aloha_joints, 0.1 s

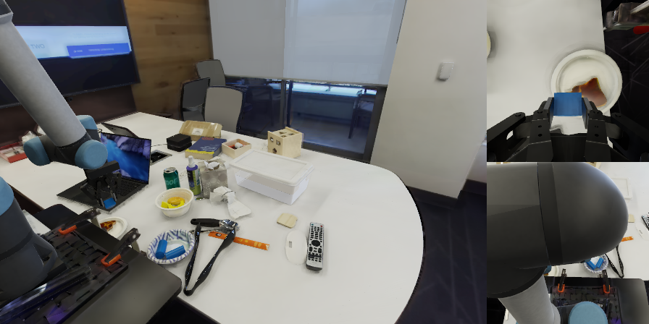R joints -173 -73 147 -164 -90 107, 310 175 135, 0 0 -100, -99 17 0, 33. Camera -52 -639 641, 75 48 -45, 52 -85 -4
[-3.014, -1.277, 2.573, -2.869, -1.569, 1.870, 0.39]

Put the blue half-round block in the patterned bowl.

[-3.123, -1.253, 2.569, -2.888, -1.570, 1.761, 0.00]
